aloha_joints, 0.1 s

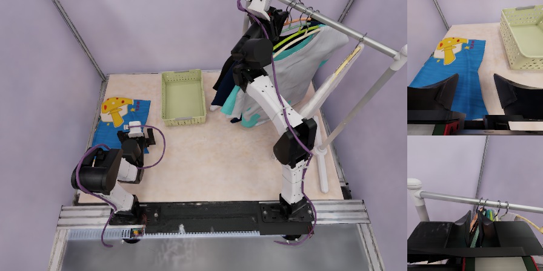R joints 28 116 120 49 61 -60, 492 -232 517, 67 -64 37, -72 -67 15, 18. L joints -5 94 9 75 -13 3, 355 314 60, 98 14 -16, 13 -99 -9, 91. Camera -145 0 937, 47 2 -88, -2 -100 -3
[-0.094, 1.638, 0.165, 1.309, -0.228, 0.054, 1.00, 0.492, 2.020, 2.096, 0.860, 1.065, -1.040, 0.20]

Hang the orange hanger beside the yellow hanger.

[-0.094, 1.638, 0.165, 1.309, -0.228, 0.054, 1.00, 0.493, 2.012, 2.089, 0.877, 1.077, -1.052, 0.20]
